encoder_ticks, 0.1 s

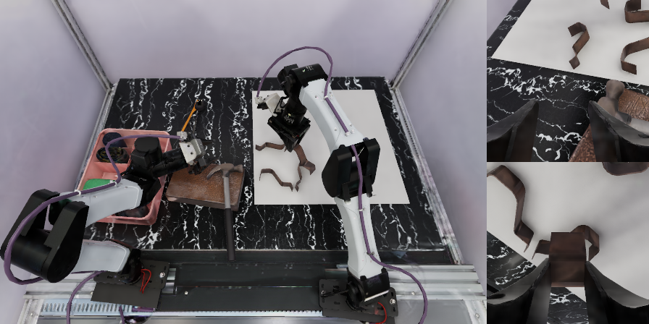R joints 25 140 142 -90 -9 -30, 401 -112 115, -3 16 -99, 82 -57 -11, 29. L joints -15 78 26 42 41 28, 330 118 157, 55 -82 -13, -80 -48 -36, 47. Camera -107 -28 852, 50 7 -86, 11 -99 -1
2329,3642,3662,1027,1949,1705,29,1875,2937,2345,2523,2515,2361,47

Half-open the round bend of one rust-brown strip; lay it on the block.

2315,3614,3671,1042,1849,2027,0,1878,2934,2345,2531,2519,2363,46
